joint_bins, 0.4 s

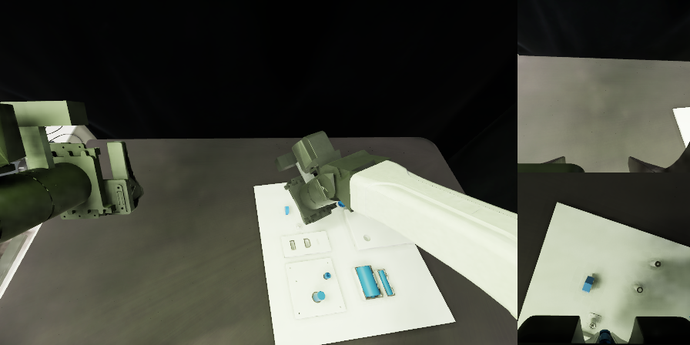R joints 22 105 74 -40 0 -1, 342 -117 55, 30 12 -95, 39 -92 0, 11. L joints -1 72 71 -42 0 0, 333 245 234, 74 -1 -67, -1 -100 0, 72. Camera 142 13 564, 56 -3 -83, -5 -100 0

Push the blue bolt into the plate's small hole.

131 130 122 136 129 132 0 128 128 128 128 128 128 249
